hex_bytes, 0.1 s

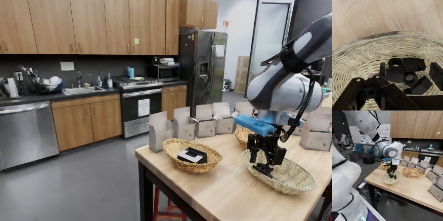R 337 383 554, -10 99 -10, -28 7 96, 67. Camera 423, 0 31 95, 100 -1 0

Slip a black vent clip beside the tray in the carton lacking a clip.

7FF8028258008008003C2
